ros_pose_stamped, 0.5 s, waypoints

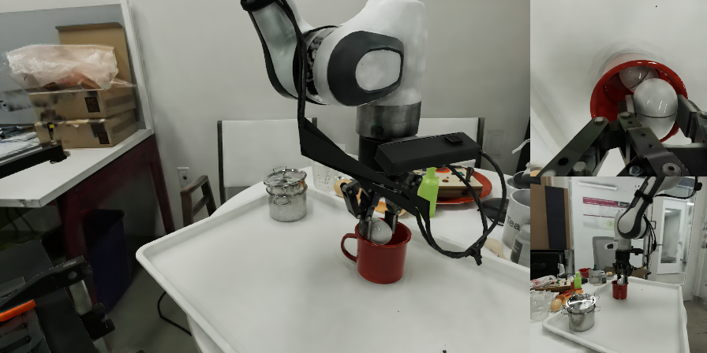R 617 -97 96, -3 1 -100, -91 42 3, 39. Camera 158 -371 423, 58 71 -39, 75 -66 -7
pose: {position: {x: 0.6167, y: -0.0967, z: 0.0956}, orientation: {x: 0.538, y: -0.843, z: -0.010, w: 0.010}}
gripper: {position: 0.0388}

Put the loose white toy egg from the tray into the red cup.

pose: {position: {x: 0.6290, y: -0.0988, z: 0.0763}, orientation: {x: 0.538, y: -0.843, z: 0.000, w: -0.002}}
gripper: {position: 0.0004}
